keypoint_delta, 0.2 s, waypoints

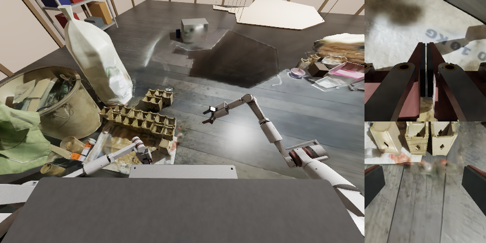R 151 708 506, -66 74 10, 15 0 99, 77. L -261 957 237, 6 98 -20, -95 -1 -32, 1. Base. Camera 1046, 0 83 56, 100 0 0

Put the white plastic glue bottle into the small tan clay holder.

R500500500499500495500500504 L499481503505500501496500498
